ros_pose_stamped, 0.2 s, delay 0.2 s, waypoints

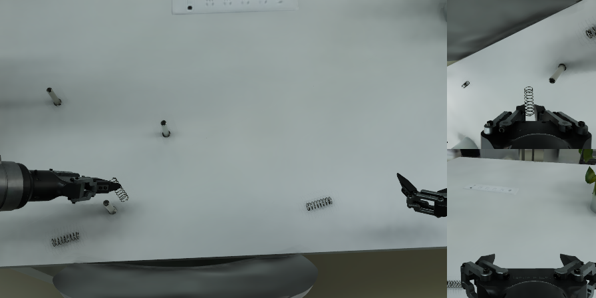R 419 -330 131, 79 22 -57, 26 -97 -1, 103. L 413 226 112, 21 -65 -73, 41 74 -54, 15. Camera 135 40 968, 37 -2 -93, -4 -100 0
right_pose: {position: {x: 0.4195, y: -0.3301, z: 0.1309}, orientation: {x: -0.878, y: -0.114, z: -0.461, w: 0.064}}
right_gripper: {position: 0.1032}
left_pose: {position: {x: 0.4131, y: 0.2263, z: 0.1120}, orientation: {x: 0.162, y: 0.917, z: -0.322, w: 0.171}}
left_gripper: {position: 0.0152}

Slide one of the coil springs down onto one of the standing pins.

left_pose: {position: {x: 0.4038, y: 0.2344, z: 0.1126}, orientation: {x: 0.228, y: 0.901, z: -0.305, w: 0.210}}
left_gripper: {position: 0.0000}
